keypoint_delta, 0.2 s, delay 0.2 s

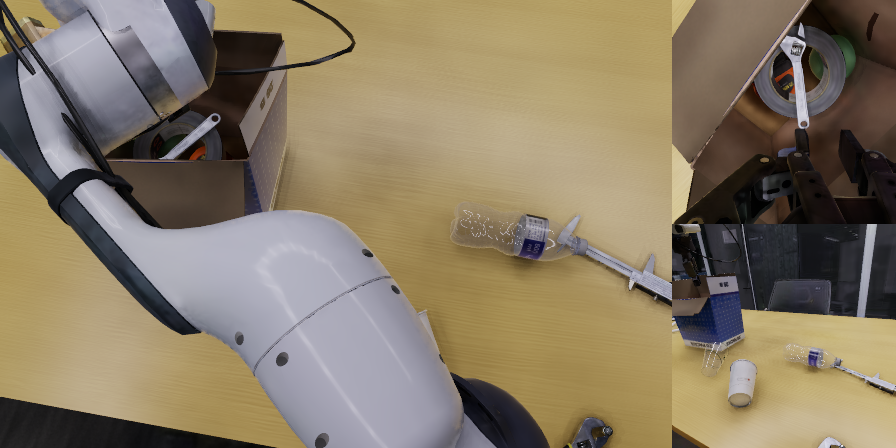R -208 701 415, -3 99 16, -57 -15 81, 30. Camera 989, 0 94 34, 100 0 0

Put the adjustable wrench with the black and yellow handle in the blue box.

R495503504497498500502501493
